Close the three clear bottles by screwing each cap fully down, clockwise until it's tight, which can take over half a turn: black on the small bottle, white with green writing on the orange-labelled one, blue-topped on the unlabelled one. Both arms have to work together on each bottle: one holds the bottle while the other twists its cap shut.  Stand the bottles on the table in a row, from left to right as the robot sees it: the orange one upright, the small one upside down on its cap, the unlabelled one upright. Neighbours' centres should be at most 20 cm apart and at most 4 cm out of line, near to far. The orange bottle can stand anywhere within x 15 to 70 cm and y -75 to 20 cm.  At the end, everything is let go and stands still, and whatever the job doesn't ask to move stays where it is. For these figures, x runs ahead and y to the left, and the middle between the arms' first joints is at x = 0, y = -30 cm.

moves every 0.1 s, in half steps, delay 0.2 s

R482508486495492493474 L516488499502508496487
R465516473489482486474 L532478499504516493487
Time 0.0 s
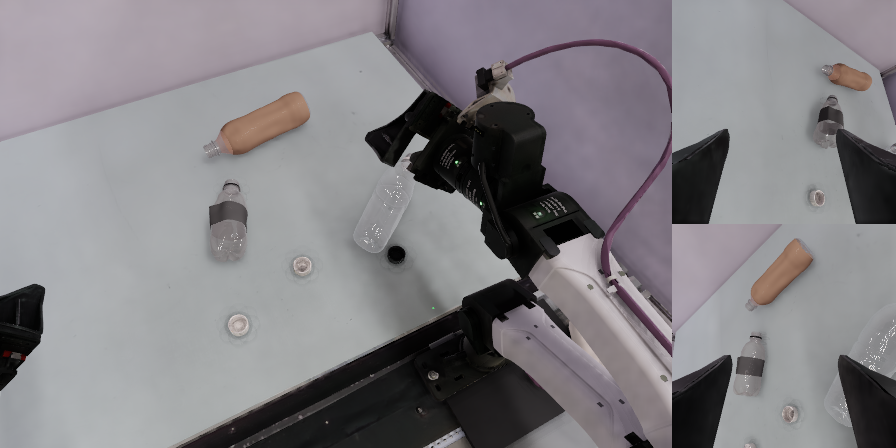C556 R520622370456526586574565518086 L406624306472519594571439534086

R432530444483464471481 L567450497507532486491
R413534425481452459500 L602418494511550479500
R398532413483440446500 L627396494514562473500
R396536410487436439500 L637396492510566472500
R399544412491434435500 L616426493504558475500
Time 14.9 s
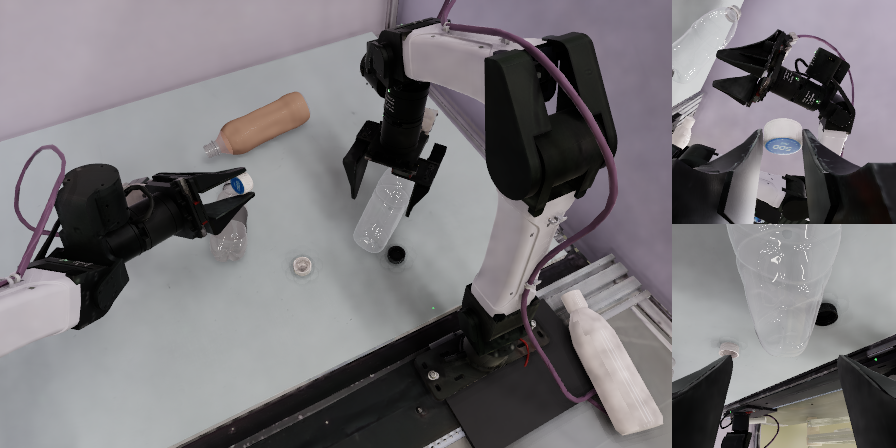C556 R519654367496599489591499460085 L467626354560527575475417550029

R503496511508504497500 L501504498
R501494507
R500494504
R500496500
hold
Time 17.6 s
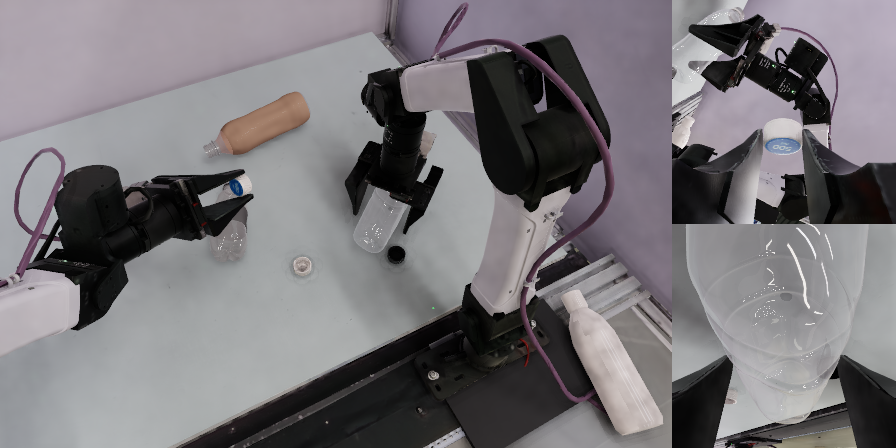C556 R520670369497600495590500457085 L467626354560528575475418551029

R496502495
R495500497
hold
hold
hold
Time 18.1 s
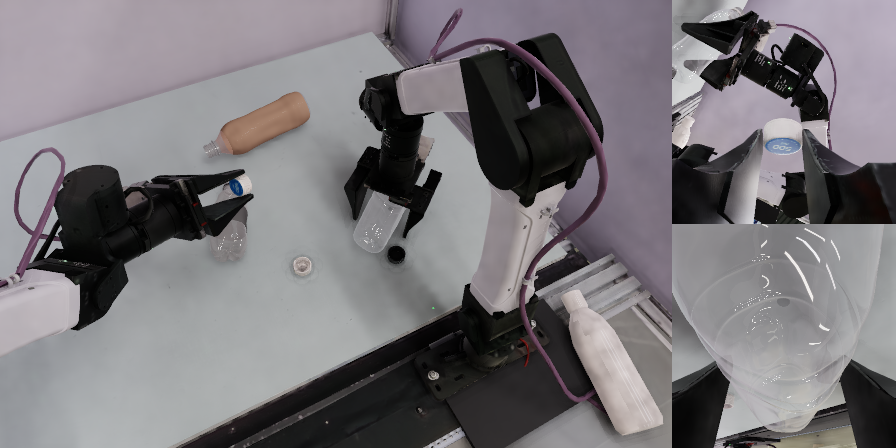C556 R520671368498600493591499458085 L467626354560528575475418551029

hold
R500498500500500500460
R500498500500500500460
R500498500500500500460
R500498500500500500460
R500498500500500500460
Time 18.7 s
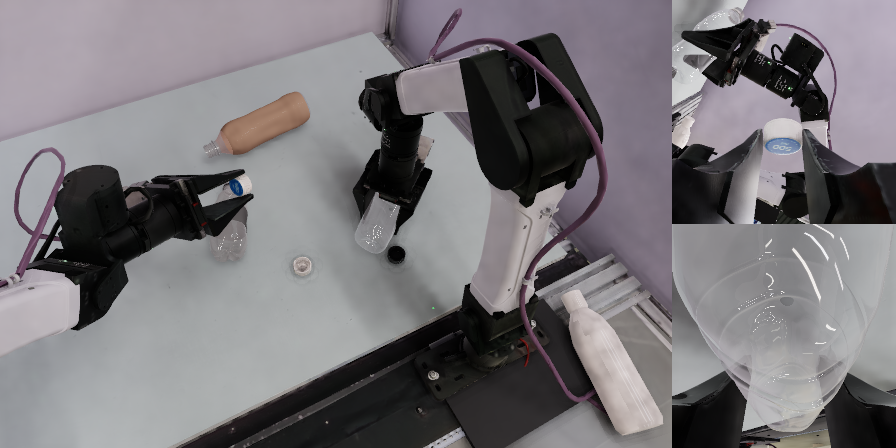C556 R520671368498600493591499458052 L467626354560528575475418551029

R500498500500500500460
R500498500500500500460
R500476500 L511502513
R500452500 L526504525
R498406504503490504490 L535508541
R494362511508482506490 L545498553
R489372521520448517490 L534482543507500499490
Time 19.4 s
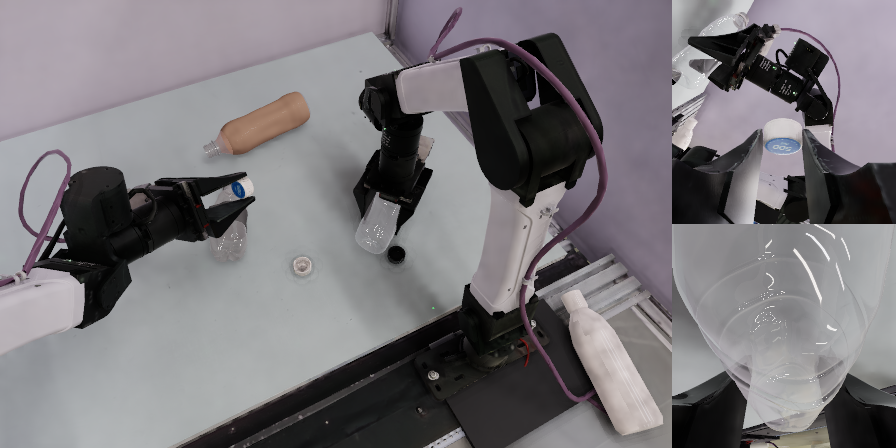C556 R520668368499600491591497458052 L468631356560531574476419553029

R486402522530416525490 L518472530508498497490
R487450520535390525490 L505470516506496497490
R483478527540376523490 L504470513506496497490
R477486544552372522490 L504470513506498497490
R471486557561370525490 L505470512506498497490
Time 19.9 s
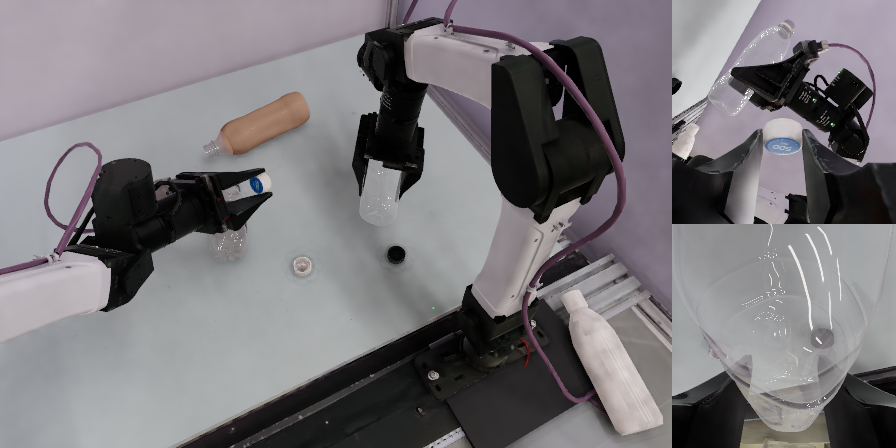C556 R517653372489599501599511499052 L472632360560531573477419553029

R468484562568370522490 L504474509
R464480569573370520490 L504484505
R461476575580372515490 L502492501
R458472577586374513490 L502494501
R452464579589376510490 L500496500
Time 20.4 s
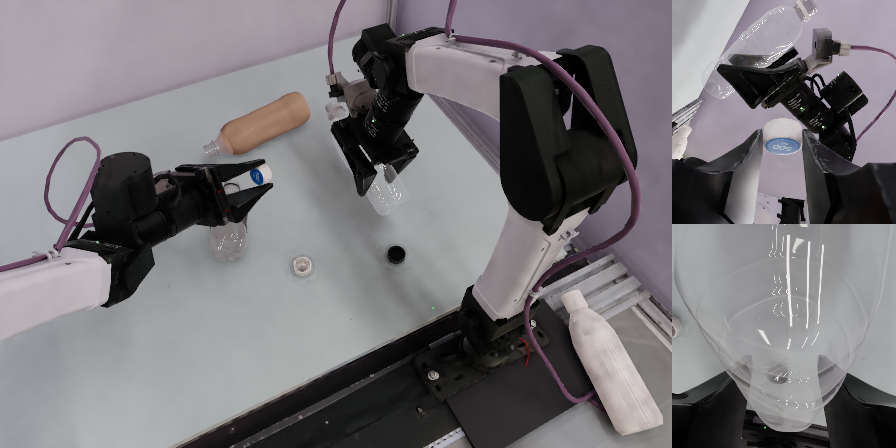C556 R513654380470594517566508574052 L473629361560528575475418551029

R449456582595378509490
R444450581599380504490
R443444579605382502490
R439436574606388499490
R438430572608394500490
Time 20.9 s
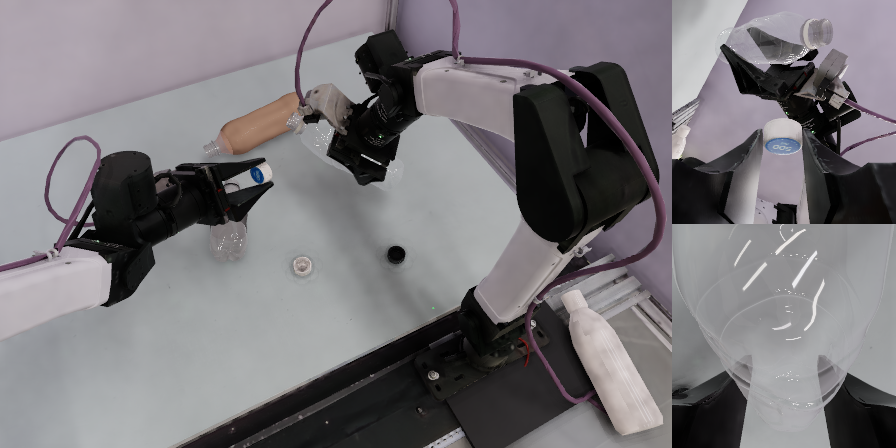C556 R509654388455585528511474596052 L473629361560528575475418551029

R443428563598410499490
R450428553585426501490
R461434541563450504490
R473442531546468508490
R480450521531482509490
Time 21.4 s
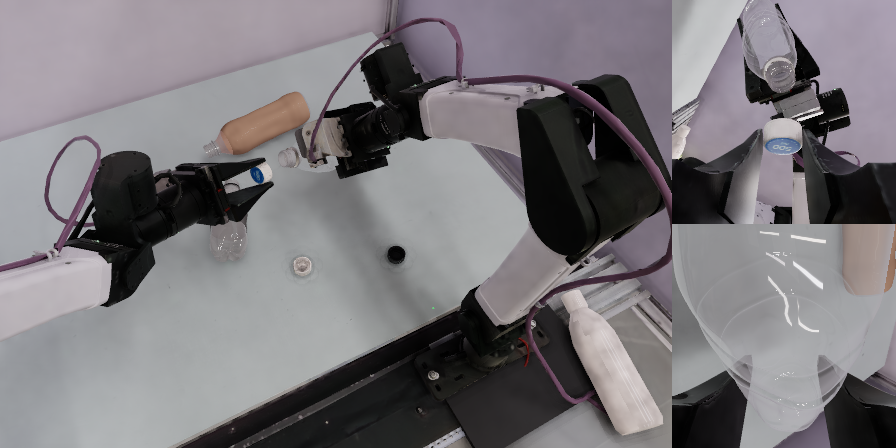C556 R502650396441573536465437570052 L473629361560528575475418551029

R485458517522488509490
R487462511518492509490
R490464511515494510490
R491468509513496509490
R494478508508498506490
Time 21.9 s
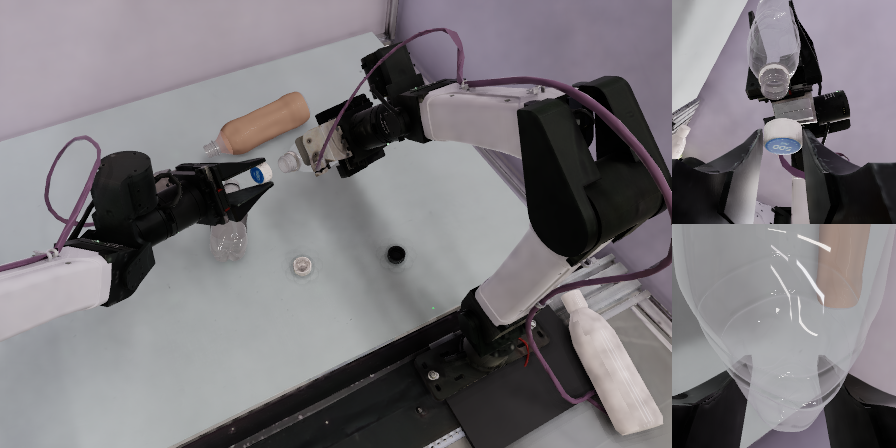C556 R500646397437567538461430560052 L473629361560528575475418551029

R499490506
hold
R504504502
R502504501
R500504500
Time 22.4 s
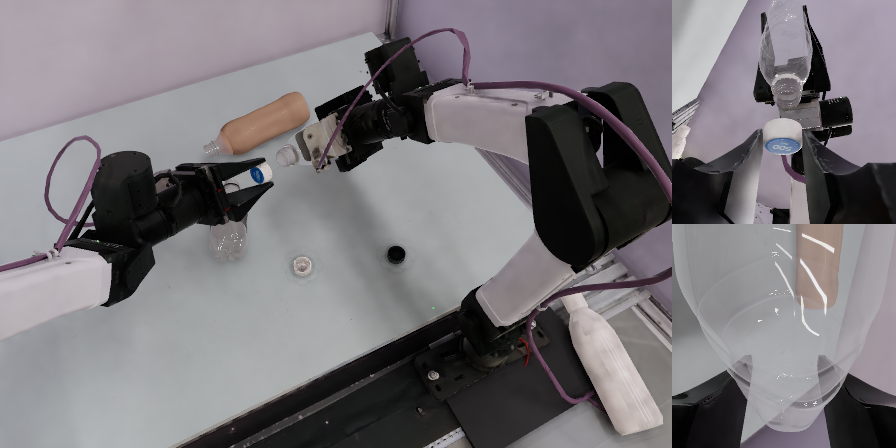C556 R499644398435565540462427557052 L473629361560528575475418551029

R500504500
R500504500
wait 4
L508502515494498499490
L517502532489496499490
L523506539489496499490
L525520538489498499490
L520548531484498501490
L517560529481498502490
L517552527484498501490
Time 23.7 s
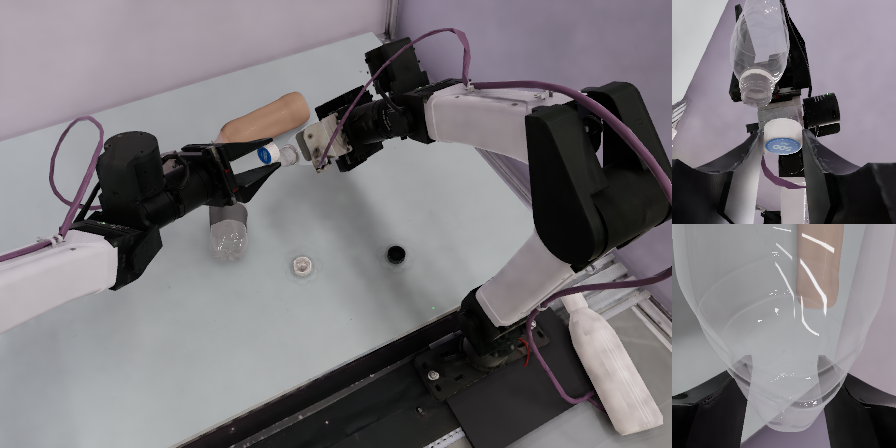C556 R499644398435565540462427557052 L476624366560526576474417549029

L517540527488498501490
L512534520491498500490
L508534515491498500490
L503534511489498499490
L503534511489498499490
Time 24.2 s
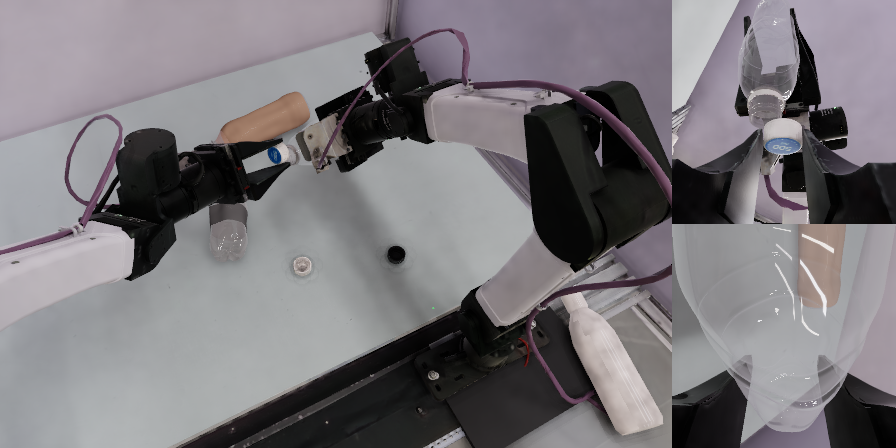C556 R499644398435565540462427557052 L479627369560528575474418551029

L503532511491498500490
L504532509491498500490
L503530508491500500490
R495496497 L503520504493500501490
R494498495 L501506503
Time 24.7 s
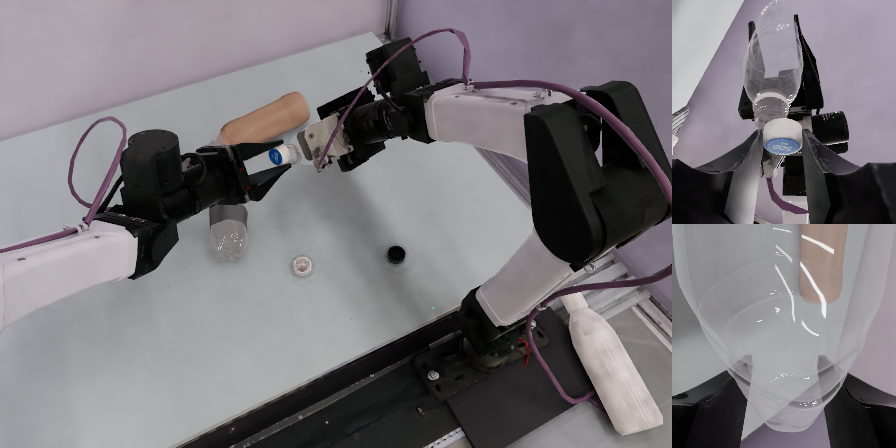C556 R501644399437566541463428558052 L479631370559531574474420554029

R493496496 L497496501
R495496497 L496496500
R496496498 L496496500
R496496498 L496496500
R498496499 L497496501
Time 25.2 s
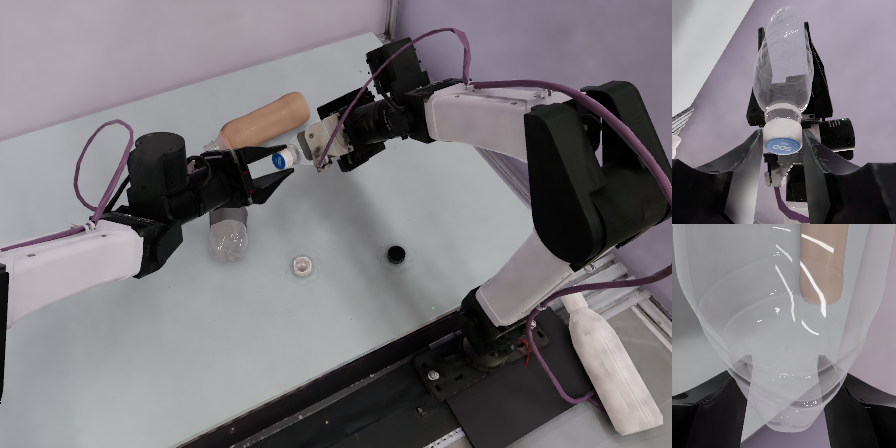C556 R500644399436566540463428558052 L480631370560532574474421555029

L497496501
L497496501
hold
hold
hold
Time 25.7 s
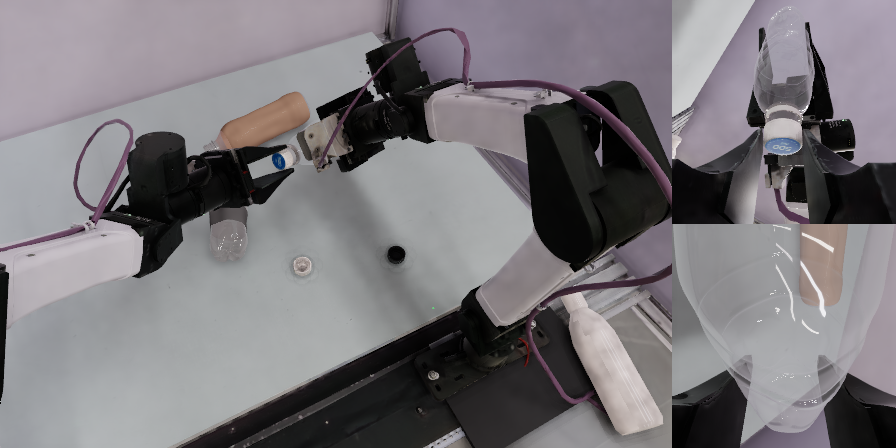C556 R500644398435565540463428558052 L480631370560532574474421555029

L506498505511504513490
L511500514521510524490
L511500514545520553490
L506500514563530578490
R499504497 L503500511577538594490
R499504497 L504498509585542605490
R499504497 L503498506591544608490
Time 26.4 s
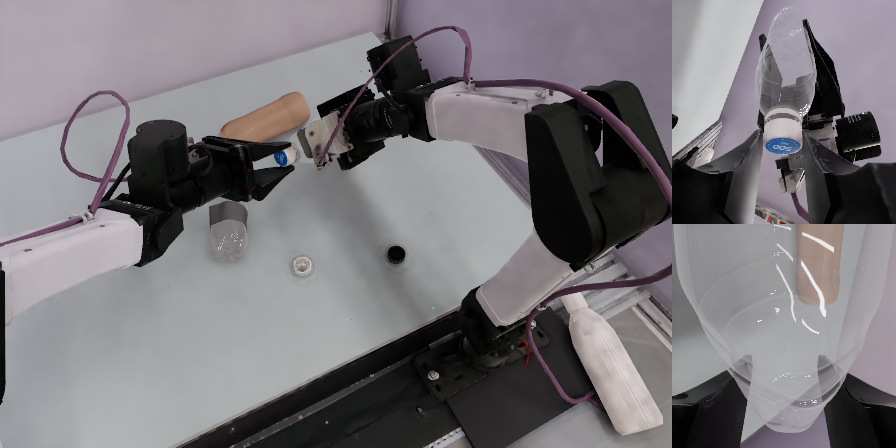C556 R500644399435565540463427558052 L480630372559533574504408538029

R501504498 L504496505593546611490
R501504498 L504496505595546612490
R501504498 L504494502596544615490
R499504497 L504494500596544615490
R500504496 L505492498598544619490
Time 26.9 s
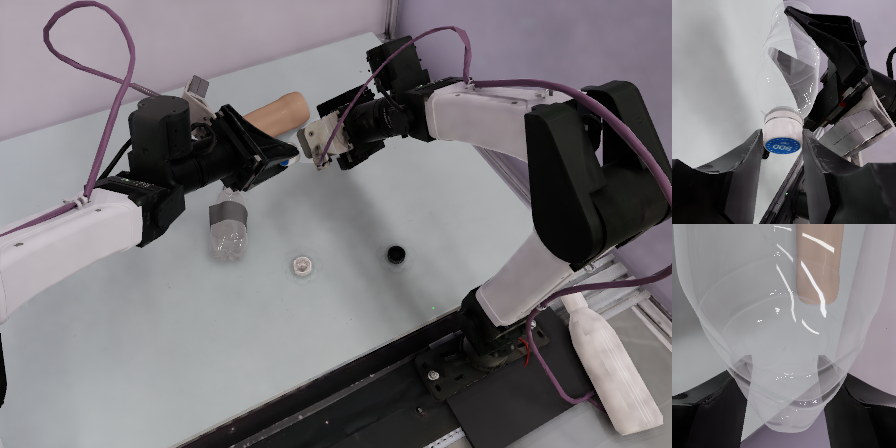C556 R500644399436565541463427558052 L481630372560532573561422485029

R500504496 L505494498597544620490
R499504497 L505496498597542620490
R500504496 L503496499572532591490
R501506494 L501502498551524567490
R502508492 L502504496531516541490
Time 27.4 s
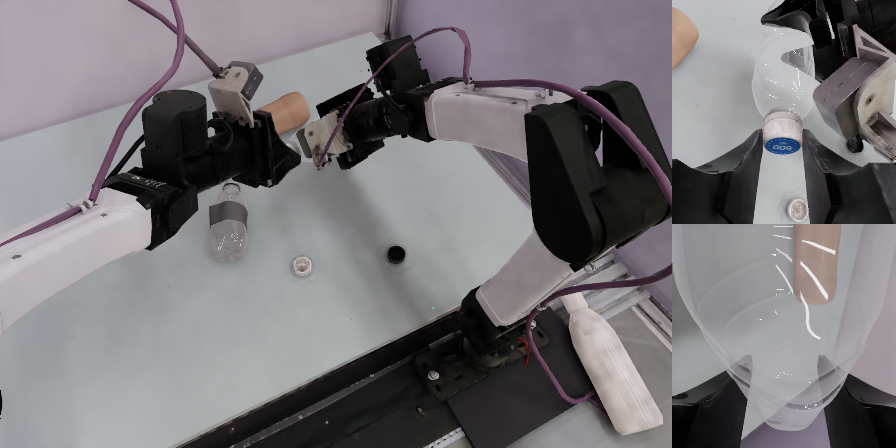C556 R500643400435564541463426557052 L482629372558531575581487443029

R501508494 L502506496519510528490
R502508492 L499506497516508522490
R502508492 L499506497515506519490
R501506494 L499504497512506515490
R501506494 L499504497511504513490
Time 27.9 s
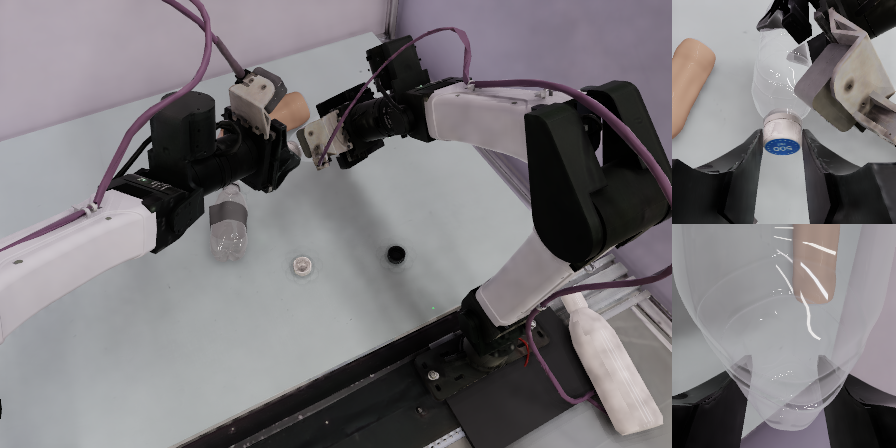C556 R500643399435564541463427557052 L483629372558531575578502438029

R500502496 L498502499509504509490
R500502496 L500500500506502505490
hold
hold
hold
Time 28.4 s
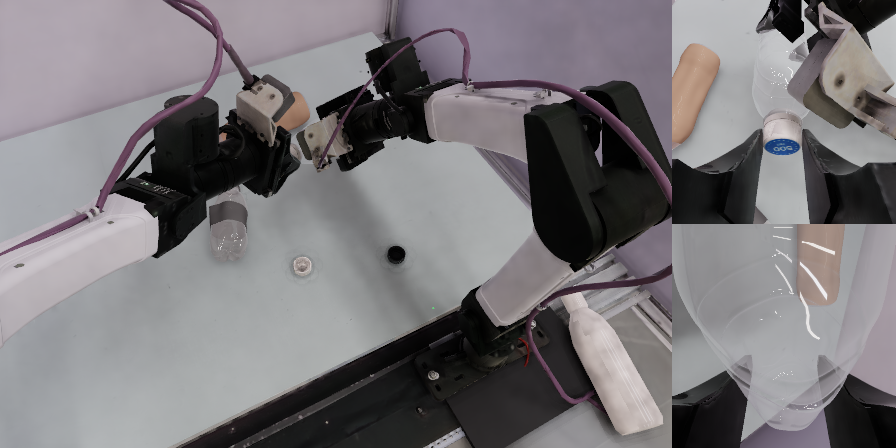C556 R500644399436565540462427557052 L483629371558532575576510436029

hold
L498498504
L498498504499498497540
L499498502499498497540
L499498502498498495540
R499488511507500504490 L505498498495500493509
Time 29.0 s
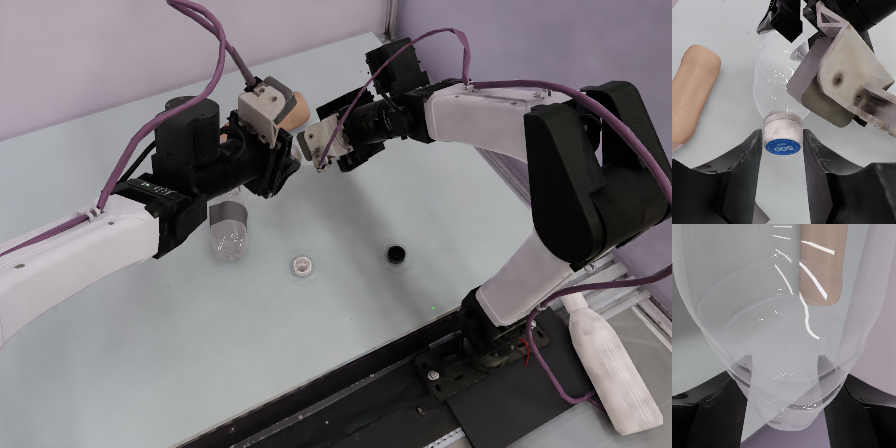C556 R500646397436567537461430559052 L482629372557531576577514437067

R502488517508504502490 L506502497493500492505
R502490517508504502490 L505502496493500492500
R502490517508504502490 L505502496494500495500
R502492517506504501490 L505502496496502495500
R504496513 L504502497
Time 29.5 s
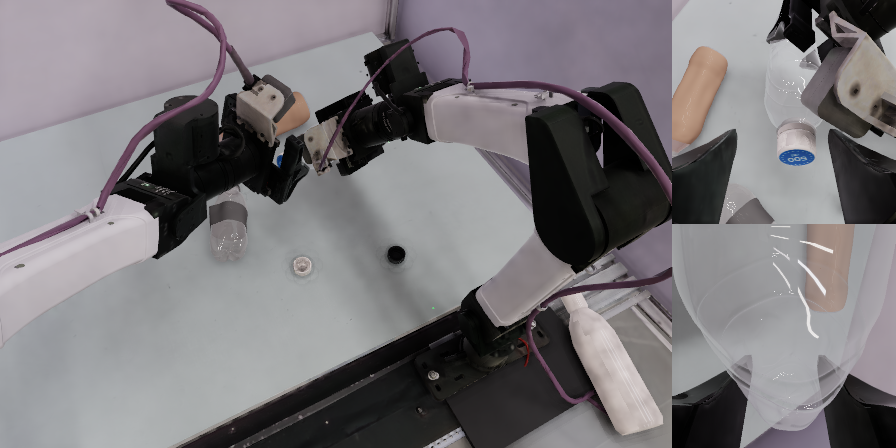C556 R499644397435566538462428558052 L482629372557531576578511438073

R514502521501506503490 L490496481
R525508531497510505490 L474488464
R540508552487532525490 L461480453486502470500
R549510566475550543490 L457458453477500441500
R552512574466564566490 L459450479458502404500
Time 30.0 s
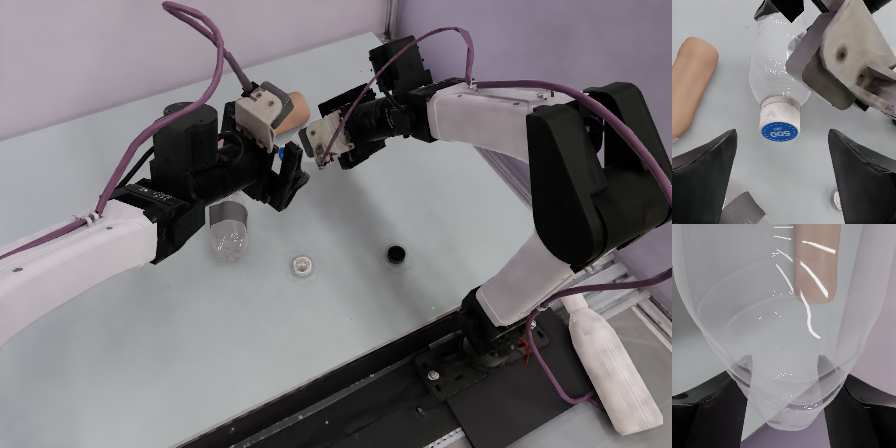C556 R502643401435563543468426559052 L481632367559533574577506436073

R554508578459572583490 L472454497445506381500
R552502581457572595490 L487462500432518375500
R551494588458570602490 L493478492422528376500
R550488591461564610490 L498492481427532401500
R551484592463560614490 L496486478439532421500
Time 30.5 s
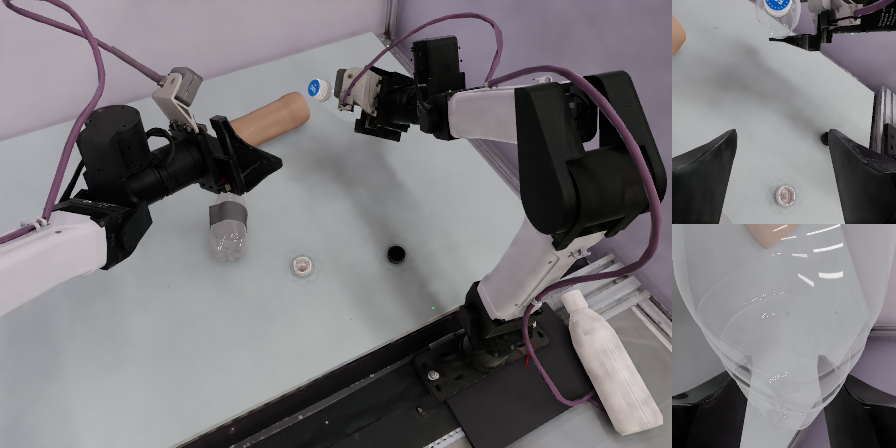C556 R516645416436545562530440574052 L472625367573512567560441446073

R550494587467550616490 L502478479464524452500
R549500584471542613490 L503478486483516471500
R528514559482526583490 L501486494495508488500
R508520536493512553490 L497494501498504495500
R492510520504502527490 L495502504
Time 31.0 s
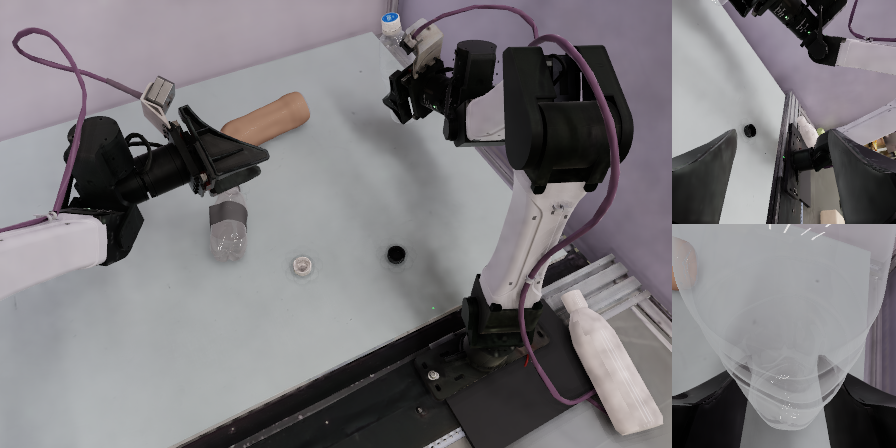C556 R529650432442523578579494561052 L473623364583502556529413460073

R487510511509498514490 L494504508
R492524507508498506490 L494504508
R494536503 L494504508
R495540502 L496500507
R496538500 L497498505
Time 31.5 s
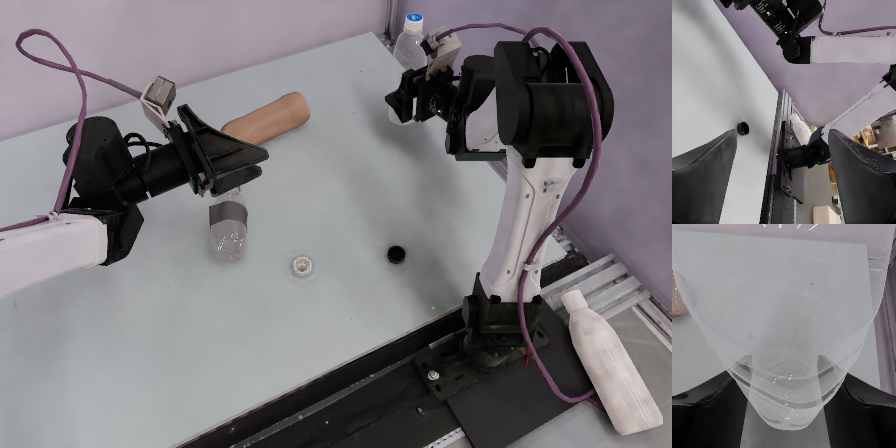C556 R529653434442514580581502559052 L472624364584502555528412461073

R496532500 L498498504
R496532500
R496532500
R496532500
R496526498
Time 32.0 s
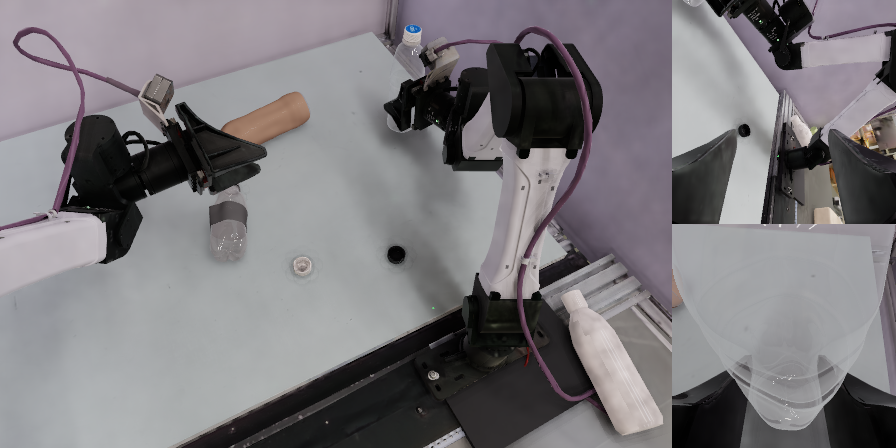C556 R529657435442513580581502559052 L472623364583502555528412461073

R496520498
R496516498
R496516498
R496518498
R496518498
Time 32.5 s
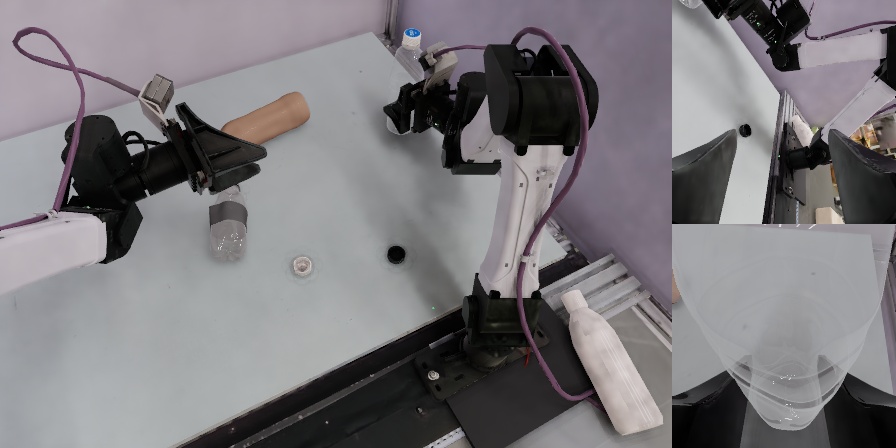C556 R529658435441513580581501559052 L472623364583502555528413460073

R496514498
R496510498
R498510499
R498510499
R499510497
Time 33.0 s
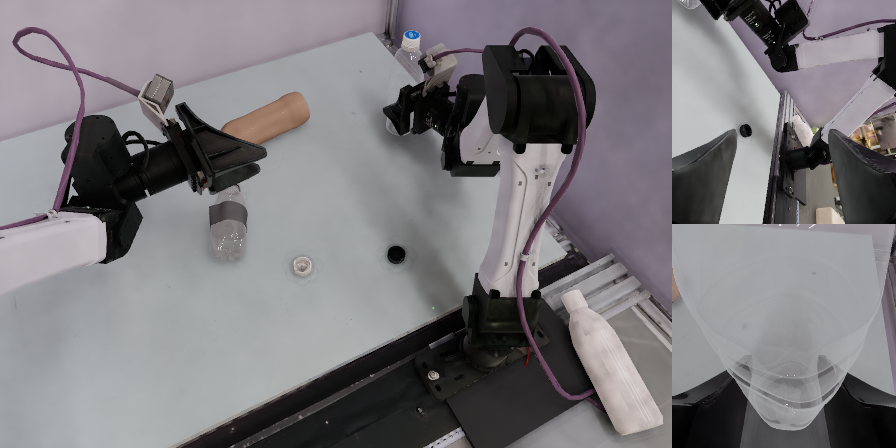C556 R528659435441512580581501559052 L472623364583502555528413460073

R499510497
R498510499
R499510497
R498510499
R498510499
R499510497
R498508499
R498496499
R499484497
R498484499
R499484497
R499484497
R499486497
R501486498
R501486498
R501486498
